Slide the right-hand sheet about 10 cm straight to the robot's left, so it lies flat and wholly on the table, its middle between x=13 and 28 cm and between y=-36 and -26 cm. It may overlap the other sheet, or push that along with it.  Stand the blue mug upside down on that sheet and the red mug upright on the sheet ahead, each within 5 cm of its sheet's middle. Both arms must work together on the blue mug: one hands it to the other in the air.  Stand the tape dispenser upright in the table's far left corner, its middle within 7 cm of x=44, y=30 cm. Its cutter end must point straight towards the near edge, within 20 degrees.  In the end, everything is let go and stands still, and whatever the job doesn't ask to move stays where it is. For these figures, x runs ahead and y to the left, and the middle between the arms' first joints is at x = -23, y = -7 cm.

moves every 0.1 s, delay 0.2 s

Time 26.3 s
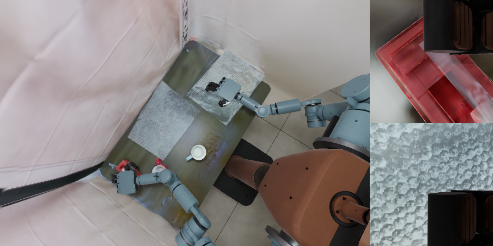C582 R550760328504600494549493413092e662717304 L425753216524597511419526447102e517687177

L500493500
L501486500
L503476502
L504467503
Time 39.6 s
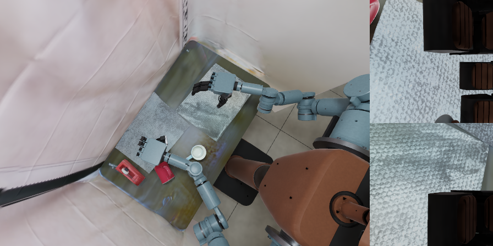C582 R536724314500594465574476438127e653715312 L459732256499600499400499501013e540703172

L511490493501499502528
L510490493501499503538
L510491493501499503529
L510492492500499503538
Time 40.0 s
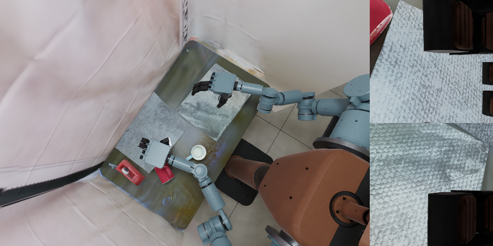C582 R536723314500594465575476438127e653715312 L463728253495600499400495499062e544706169

L511492493500499503528
L509492494501499502531
L508493494500499502522
L506495495500499502518
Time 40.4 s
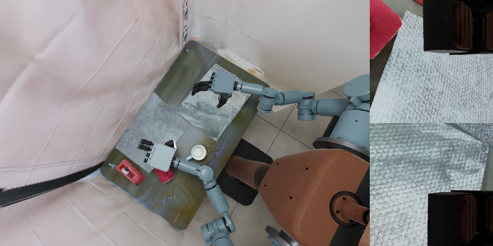C582 R536723314500594465575476438127e653715312 L467724250491600500400491497111e548708167

L505497497501499501511
L502499499500500500505
hold
hold
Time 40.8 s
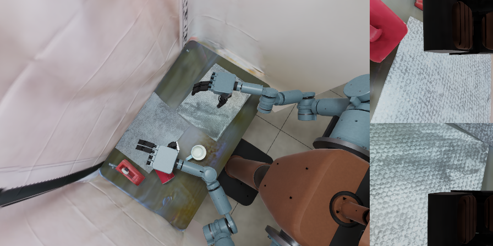C582 R536723314500594465575476438127e653715312 L469722248489599499401489496128e550709166

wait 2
L503504491502496498500e506502498
L510515468507486492500e522504493
L518528442511476487500e538506488
L525535424512470485500e546504485
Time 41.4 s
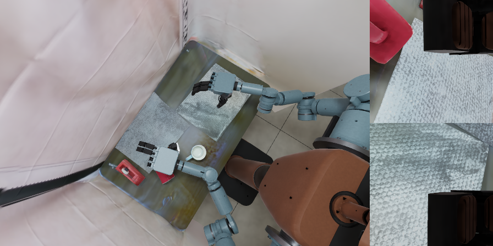C582 R536723314500594465575476438127e653715312 L471725242493600504401494487129e555709164

L528532426509471486500e542500486
L521522450505480491500e528498492
L510510482501493496500e511499496
L502502497
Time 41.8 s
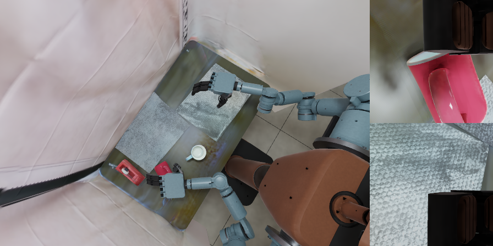C582 R536723314500594465575476438127e653715312 L481737214507598519415516450129e569710160

hold
hold
hold
hold
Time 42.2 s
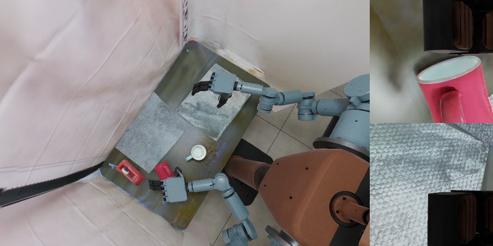C582 R536723314500594465575476438127e653715312 L482737213508598519416517449129e571710159

L500505499501501499500
L499509499502501498500
L498510500502500498500
L498511500502500498500
L499511500
L499510500
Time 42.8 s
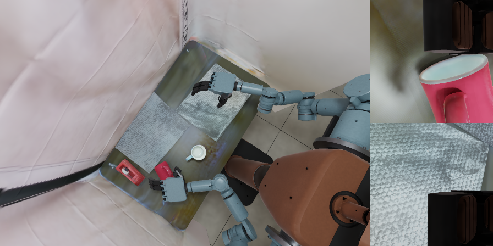C582 R536723314500594465575476438127e653715312 L481741214511597523416521450129e570711158

L498510500e490504496
L498511500e490504496
L498510501
L499511500
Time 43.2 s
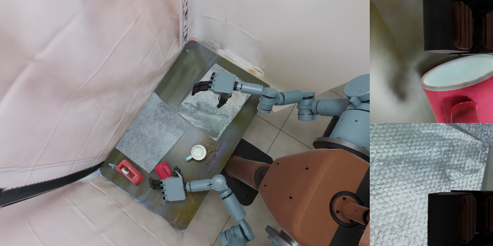C582 R536723314500594465575476438127e653715312 L481746214511597523416522450129e568712157

L499511500
L499511500
L498509500
L498508500
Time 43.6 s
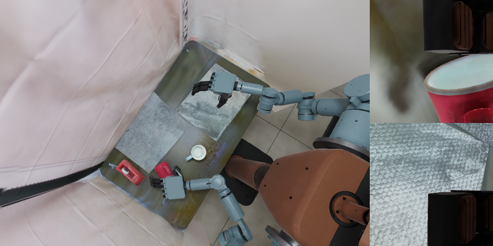C582 R536723314500594465575476438127e653715312 L481751214512597523416522450129e566712157

L496504499500500499472
L494501497500500499472
L496500498500500500460
L499500499500500500460
